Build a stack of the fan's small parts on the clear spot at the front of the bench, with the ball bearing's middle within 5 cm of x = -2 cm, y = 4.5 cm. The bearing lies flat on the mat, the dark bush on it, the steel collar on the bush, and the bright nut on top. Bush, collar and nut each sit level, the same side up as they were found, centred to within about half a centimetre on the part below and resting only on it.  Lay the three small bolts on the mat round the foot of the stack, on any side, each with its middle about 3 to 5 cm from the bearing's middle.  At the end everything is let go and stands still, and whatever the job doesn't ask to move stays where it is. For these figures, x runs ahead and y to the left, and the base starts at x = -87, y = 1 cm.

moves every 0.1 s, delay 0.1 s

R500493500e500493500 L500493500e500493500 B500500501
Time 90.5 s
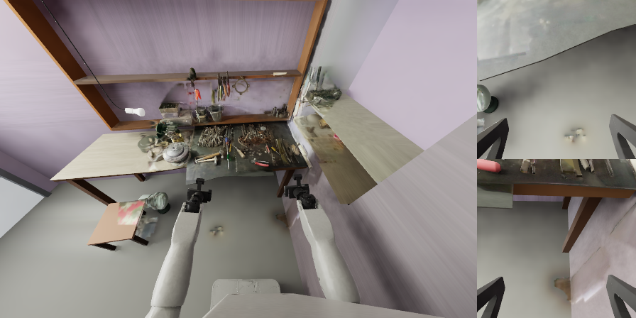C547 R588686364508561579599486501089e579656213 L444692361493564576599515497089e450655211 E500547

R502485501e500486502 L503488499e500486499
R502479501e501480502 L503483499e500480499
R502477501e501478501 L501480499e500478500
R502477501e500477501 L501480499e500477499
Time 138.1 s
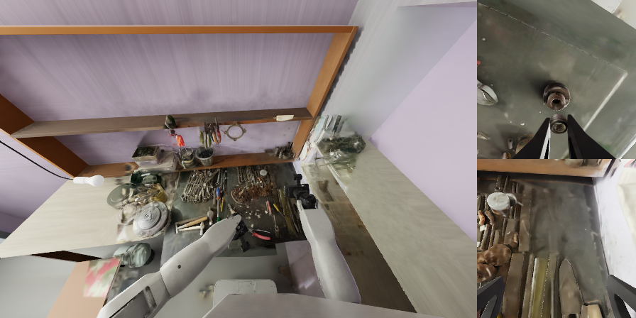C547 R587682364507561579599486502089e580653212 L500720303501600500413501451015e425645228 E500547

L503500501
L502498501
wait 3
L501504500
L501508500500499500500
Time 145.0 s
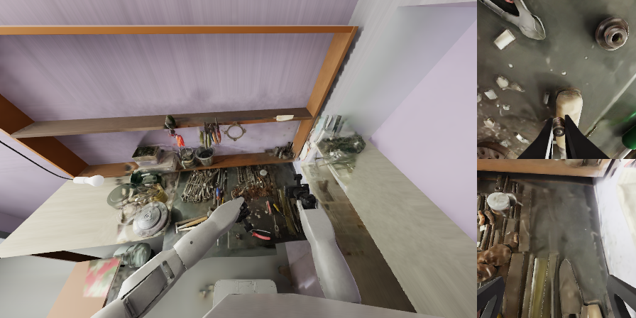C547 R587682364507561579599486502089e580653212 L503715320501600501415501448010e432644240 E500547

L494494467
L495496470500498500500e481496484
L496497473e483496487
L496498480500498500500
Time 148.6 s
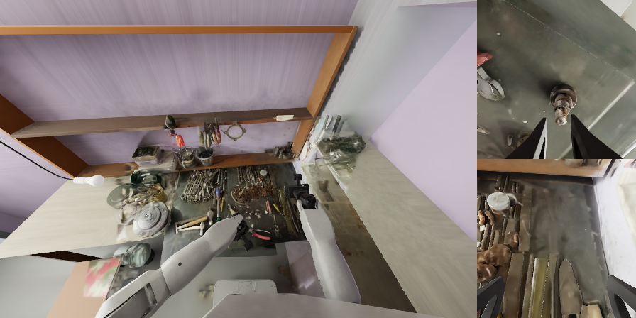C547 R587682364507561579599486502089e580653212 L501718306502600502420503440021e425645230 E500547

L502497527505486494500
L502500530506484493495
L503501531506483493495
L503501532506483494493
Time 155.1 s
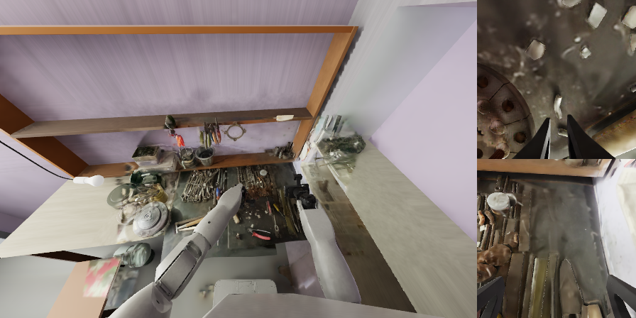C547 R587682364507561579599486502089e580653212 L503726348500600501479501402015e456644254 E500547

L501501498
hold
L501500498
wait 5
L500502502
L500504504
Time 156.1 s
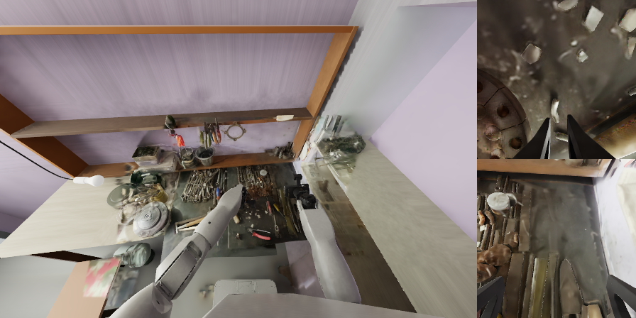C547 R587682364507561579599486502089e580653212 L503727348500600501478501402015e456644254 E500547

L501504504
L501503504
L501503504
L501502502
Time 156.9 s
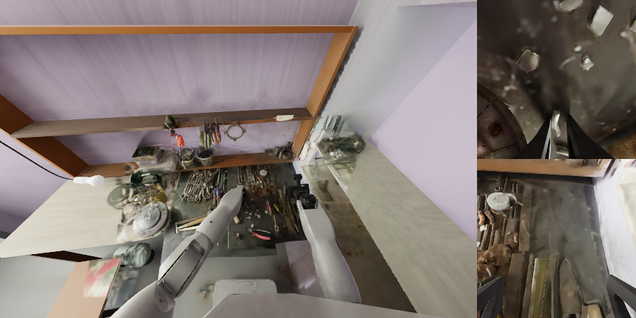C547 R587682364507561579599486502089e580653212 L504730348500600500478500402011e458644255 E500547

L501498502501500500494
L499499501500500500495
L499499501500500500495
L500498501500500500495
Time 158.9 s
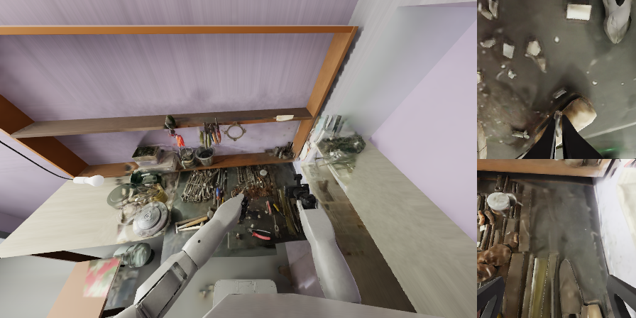C547 R587682364507561579599486502089e580653212 L505718327502600502465503406006e443648238 E500547

L496504465499505501500e480499482
L497504471500504501500e483498487
L497502483500503501500
L497506491
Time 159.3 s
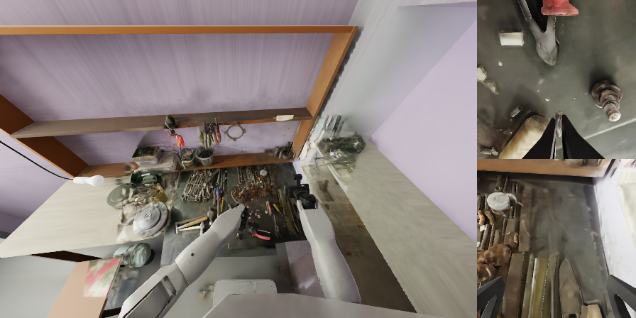C547 R587682364507561579599486502089e580653212 L504721314501600500458501409006e437648232 E500547

L498508495
L498510494
L498510493500501500500
L498509493
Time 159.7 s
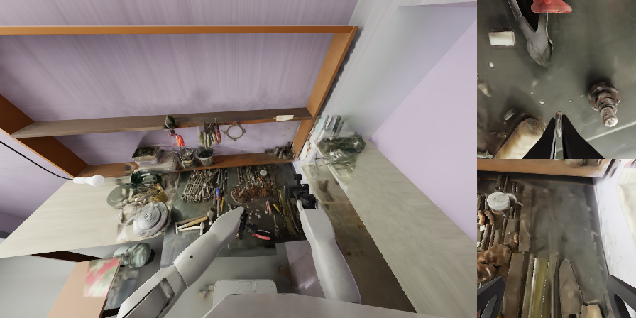C547 R587682364507561579599486502089e580653212 L504723314501600502458502409006e436648231 E500547

L499505495
L500505498
L502506501
L503506502
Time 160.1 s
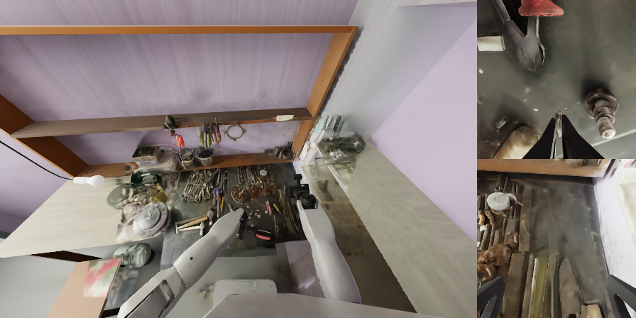C547 R587682364507561579599486502089e580653212 L503726313501600501458502409006e437649230 E500547

L503503500
L503500500
hold
hold
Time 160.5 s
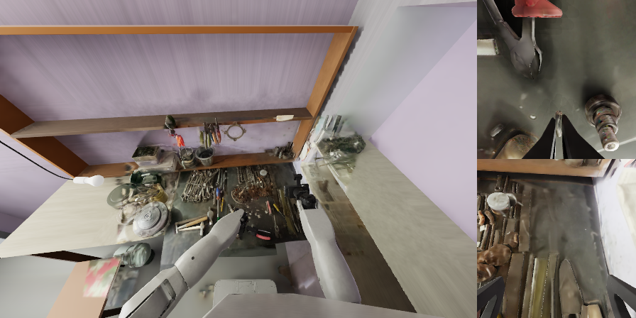C547 R587682364507561579599486502089e580653212 L504727313501600501458501409006e437649230 E500547

hold
L501502498
L501506497
L501507496
L501507497
L501505498
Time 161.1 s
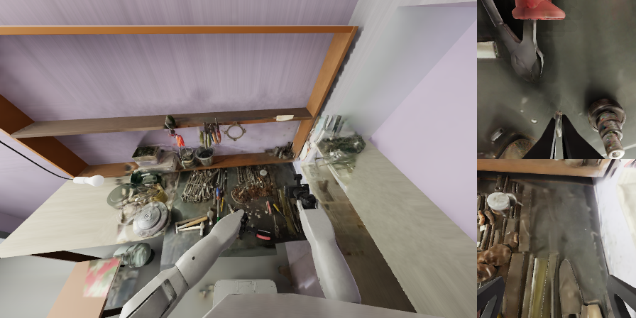C547 R587682364507561579599486502089e580653212 L504729313501600502458502409006e438649230 E500547

L500504498
L501502498499500500514
L500501498499500500512
L500500499500500500509
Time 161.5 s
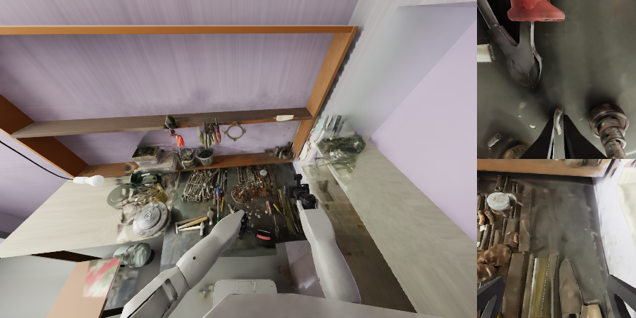C547 R587682364507561579599486502089e580653212 L505730313501600501458502409016e438649230 E500547

hold
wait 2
L498492501
L496484504
L498479507500505500500
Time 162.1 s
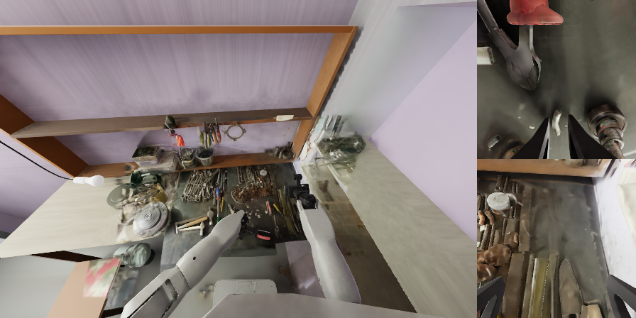C547 R587682364507561579599486502089e580653212 L505728312502600501457501410017e438649230 E500547

L497480508500509501500
L495482514501513501500
L497483516502515501500
L495487518502517501500
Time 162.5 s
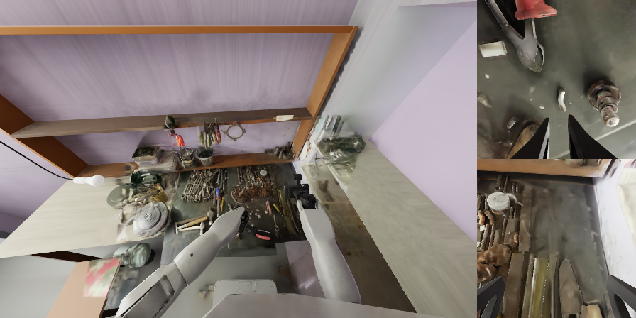C547 R587682364507561579599486502089e580653212 L504722315501600501443501418017e435647234 E500547

L494489519502519501500
L493491520501519501500
L493491520502518502500
L493492521502518501500
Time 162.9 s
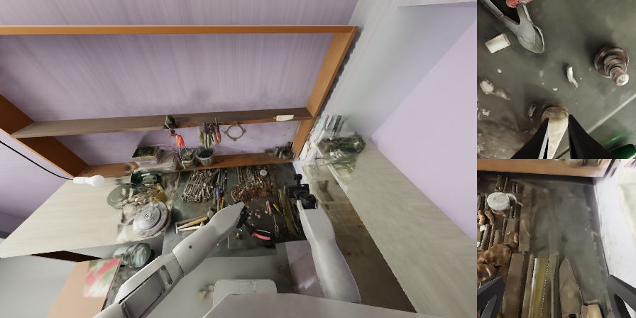C547 R587682364507561579599486502089e580653212 L503719321499600502423501436017e431644241 E500547

L494493520502519501500
L492494520502519501500
L492493520502518501500
L493494520502518501500
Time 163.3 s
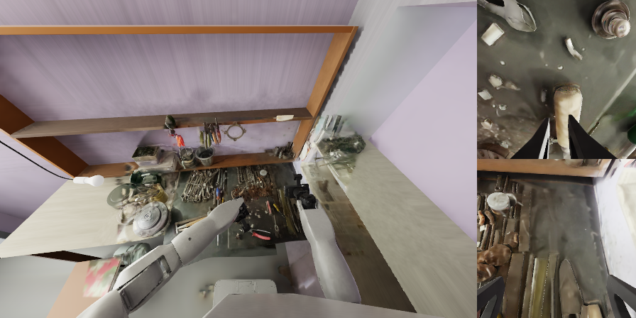C547 R587682364507561579599486502089e580653212 L502717327500600504409502460017e428641248 E500547

L493495521502518501500
L494495520502519501500
L493495520502519501500
L492496520502518501500
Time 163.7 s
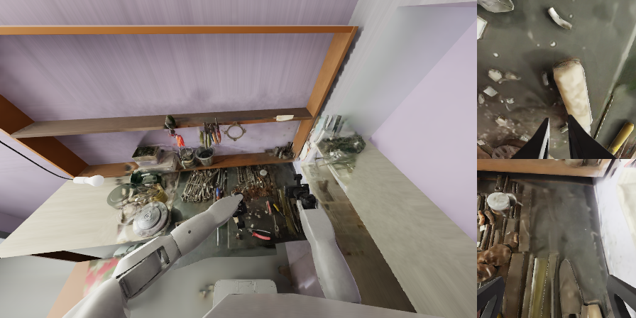C547 R587682364507561579599486502089e580653212 L500716333501600506401502486017e426637255 E500547

L492496520503518501500
L492497520503518501500e488479526
L493498519502519501500e487475530
L490496524502519501500
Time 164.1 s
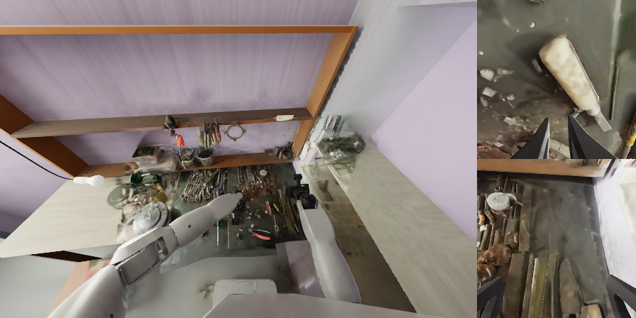C547 R587682364507561579599486502089e580653212 L500718337503600507401503514017e423631262 E500547

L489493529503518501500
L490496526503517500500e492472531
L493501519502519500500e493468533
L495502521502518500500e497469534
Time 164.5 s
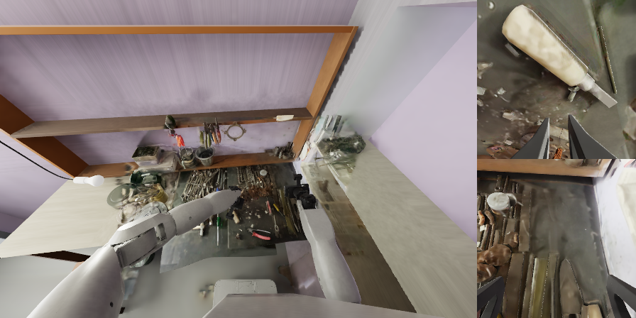C547 R587682364507561579599486502089e580653212 L499718343507599508408504538017e420623272 E500547

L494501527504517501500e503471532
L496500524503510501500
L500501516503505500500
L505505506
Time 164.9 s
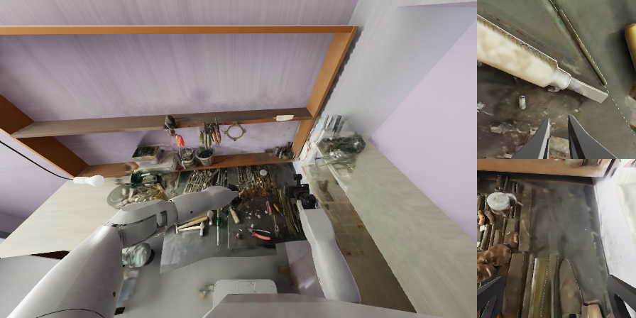C547 R587682364507561579599486502089e580653212 L495720352507599510415501552017e420615280 E500547

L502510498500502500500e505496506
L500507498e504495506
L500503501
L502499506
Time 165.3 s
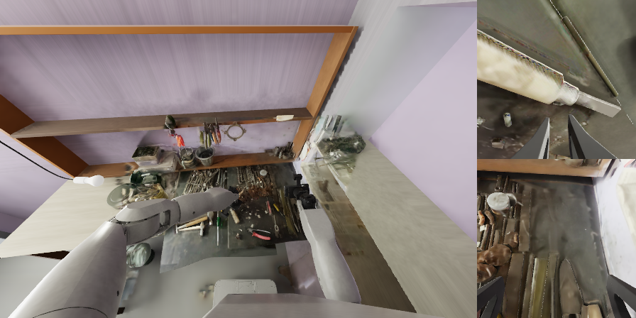C547 R587682364507561579599486502089e580653212 L495725348506599509416500554017e422615282 E500547

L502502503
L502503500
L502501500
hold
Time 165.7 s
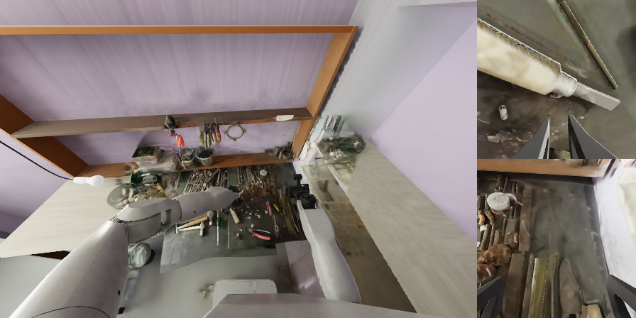C547 R587682364507561579599486502089e580653212 L496725350507599510416501553017e422615282 E500547

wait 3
L500492501
L499485502
L502487499499495500500
L503491498499490500500
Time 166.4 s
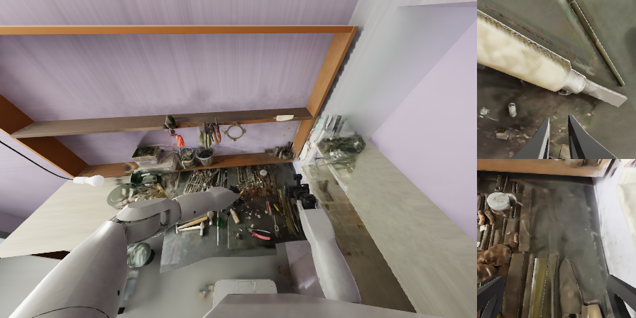C547 R587682364507561579599486502089e580653212 L497722349507599510415501552017e422616281 E500547

L505495497499485501500
L508498491498483500500
L508501488497482500505e505504497
L510500490497482500505e506501501
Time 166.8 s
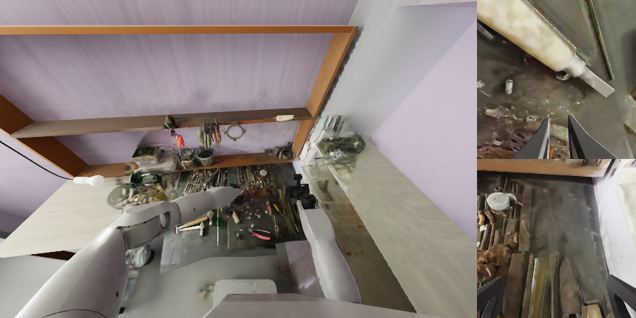C547 R587682364507561579599486502089e580653212 L498721348503600509404501529018e423618279 E500547

L509495497498482500500
L508492503500481499500
L506497498499480499500
L505502493498480500500
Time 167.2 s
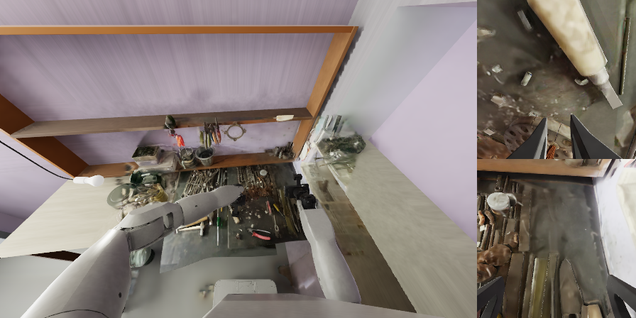C547 R587682364507561579599486502089e580653212 L500718350501600509400501502020e426621278 E500547

L506504490497481500500
L509501492497481499500
L508499495498481499505
L507500496498481499505
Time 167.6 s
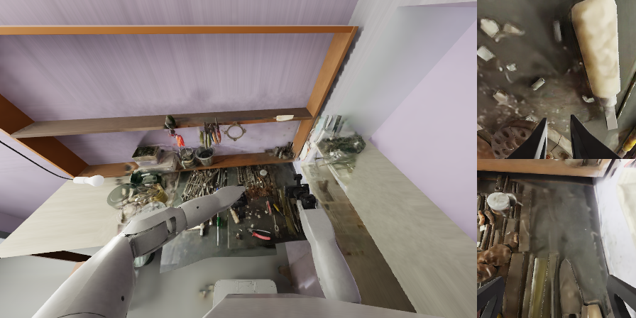C547 R587682364507561579599486502089e580653212 L503720346500600506403501475022e429625275 E500547

L506500495498480499500
L507500495498480499500
L507502493498481500500
L508502493498481499500
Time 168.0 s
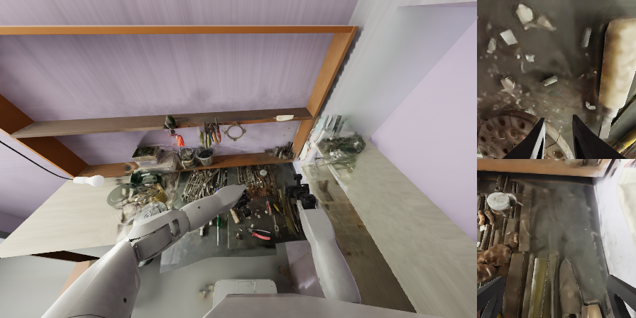C547 R587682364507561579599486502089e580653212 L505719346499600504414501449024e432628273 E500547

L508502494498480498500
L507502494498480499500
L506504494498482499505
L507504494498484499505
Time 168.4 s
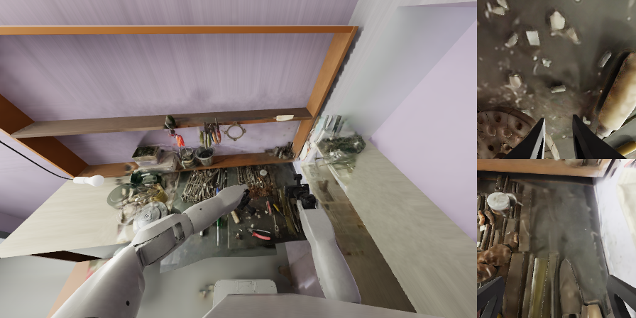C547 R587682364507561579599486502089e580653212 L507720345500600503432502427026e435631270 E500547

L505507496498488499500
L503509497499493499500
L503509498499496499500
L502505499
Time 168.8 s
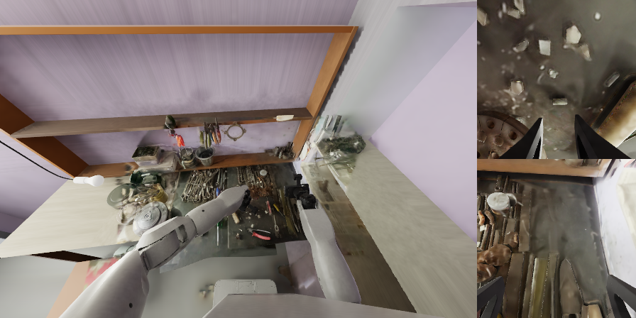C547 R587682364507561579599486502089e580653212 L508723343500600501441501419028e438633269 E500547

L501504499
L501504500
L501506500
L500507499
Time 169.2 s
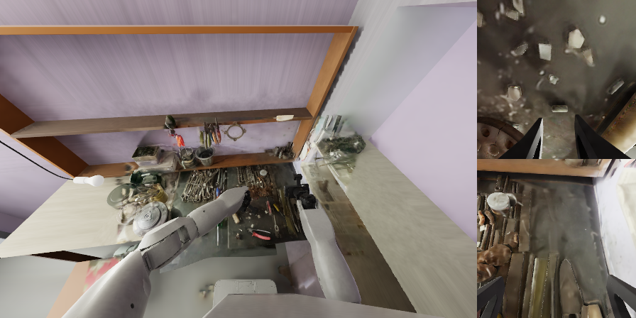C547 R587682364507561579599486502089e580653212 L509725344501600501442501419028e439633268 E500547

L501504498
L501500499
hold
hold
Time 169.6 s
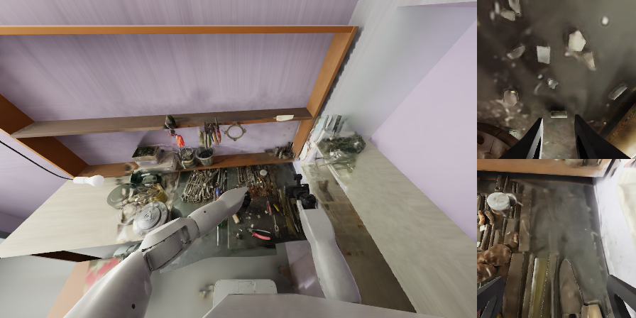C547 R587682364507561579599486502089e580653212 L509727343501600501442501419028e440634268 E500547

hold
L500503500
L500507500
L499508500
L499507499
L500505499
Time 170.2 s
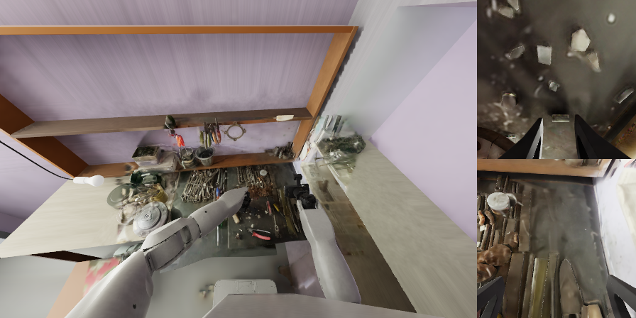C547 R587682364507561579599486502089e580653212 L508729344501600501442501419028e441634268 E500547

L501503499
L501501499500500500495
L500500500500500500495
L500500499500500500490
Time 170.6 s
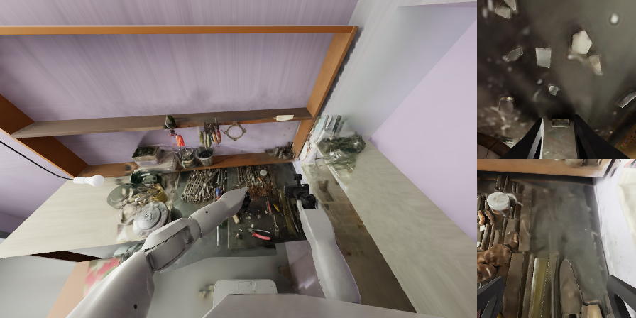C547 R587682364507561579599486502089e580653212 L509730344501600501442501418024e442634268 E500547

L500500499500500500490
L500500500500500500490
L500500500500500500492
L500499500500500500493
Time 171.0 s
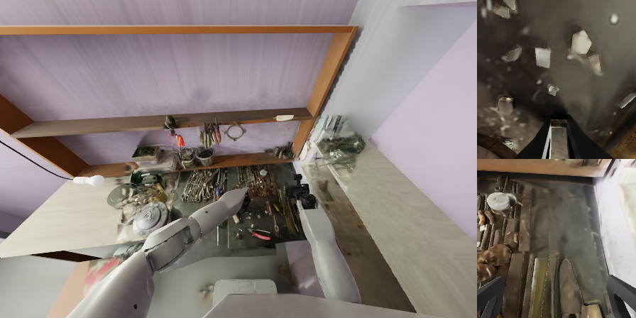C547 R587682364507561579599486502089e580653212 L509730344501600501442501418013e442634268 E500547

L500499500500500500494
L500500500500500500495
L500500500500500500505
L498492502
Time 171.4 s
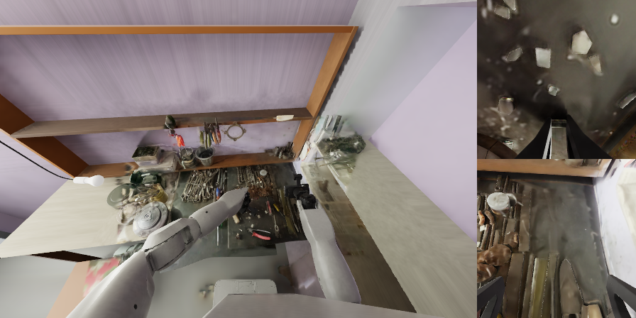C547 R587682364507561579599486502089e580653212 L509730344501600501442501418013e441634268 E500547

L497485504
L495480497
L492479489
L486480479
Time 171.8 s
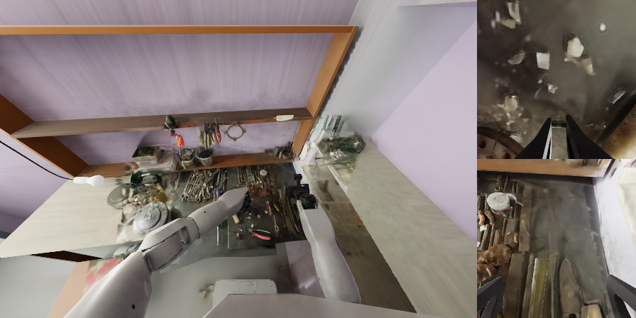C547 R587682364507561579599486502089e580653212 L509724342502600501441502419013e437634267 E500547

L482483471
L485491478
L485495477
L484495472
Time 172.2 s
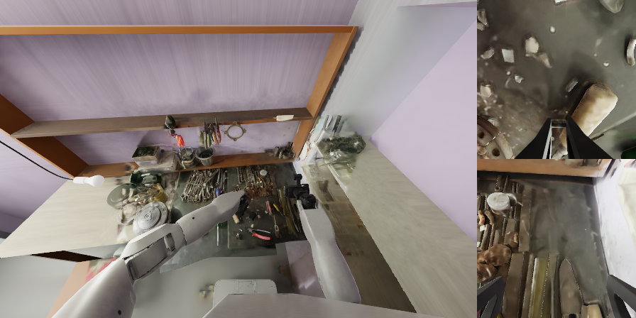C547 R587682364507561579599486502089e580653212 L503720333501600501442501418013e426633261 E500547

L488492469
L483498466
L480500465
L483500471
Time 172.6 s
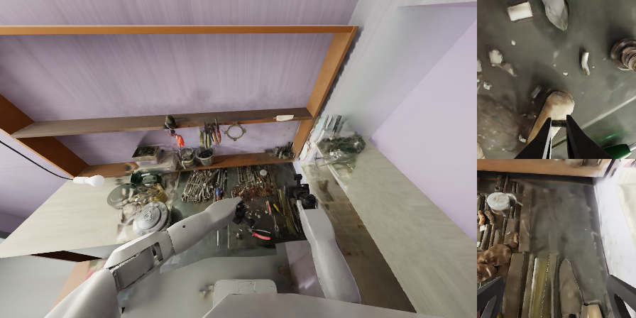C547 R587682364507561579599486502089e580653212 L499718321502600501442502419013e418633255 E500547

L486503475
L487504479
L490504481
L494502488
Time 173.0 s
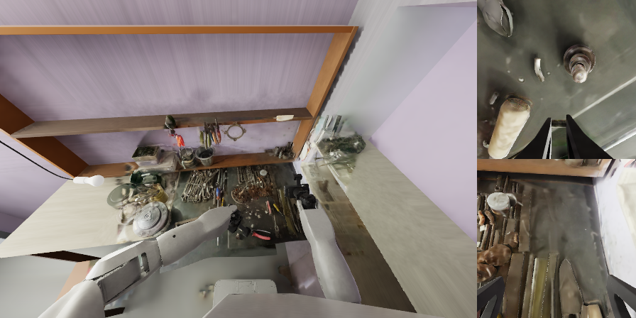C547 R587682364507561579599486502089e580653212 L495720312502600500442501419013e412633249 E500547

L496506493
L498508498
L499508498
L499507499
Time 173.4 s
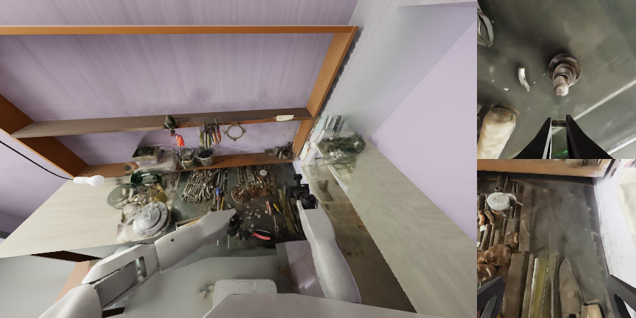C547 R587682364507561579599486502089e580653212 L493723310501600501442501418013e412633247 E500547

L501506498
L501506499
L501506500
L500506500
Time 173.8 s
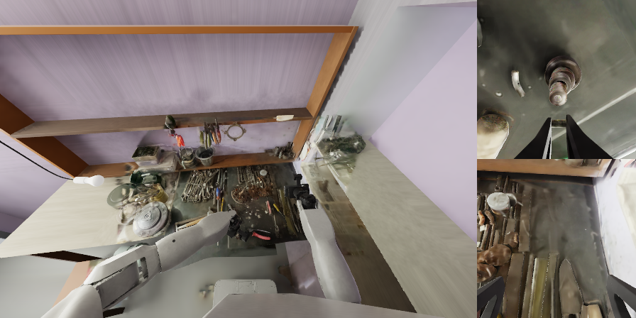C547 R587682364507561579599486502089e580653212 L493726309501600500442501418013e413634247 E500547

L500503500
hold
hold
L501498501
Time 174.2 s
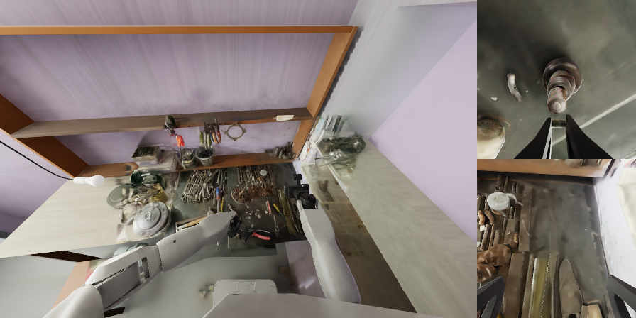C547 R587682364507561579599486502089e580653212 L494727309501600500442501418013e413634247 E500547

L501498501
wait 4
L499502499
L499504500
L499505500
L499506500
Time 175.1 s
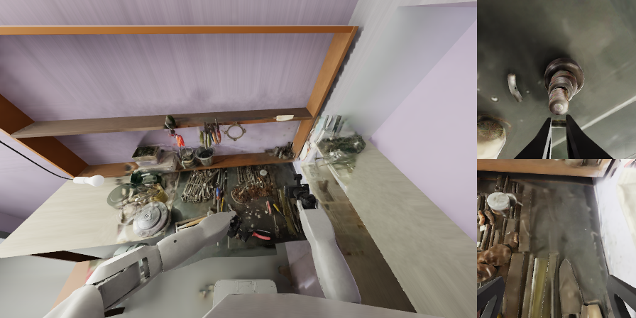C547 R587682364507561579599486502089e580653212 L493728310501600501442501418013e413634247 E500547

L500505499
L500504499
L500502498500500500514
L501500499500500500513
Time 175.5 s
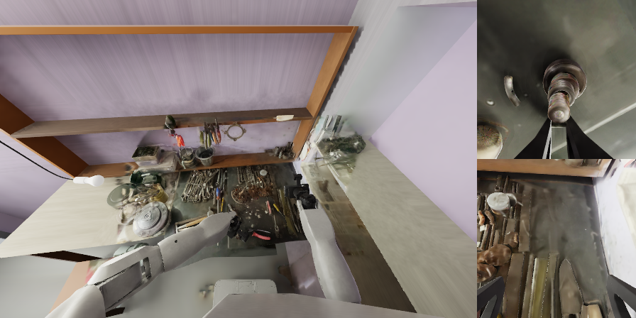C547 R587682364507561579599486502089e580653212 L493730310501600501442501418016e414635246 E500547

L500500499500500500509
hold
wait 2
L499492501
L497485504
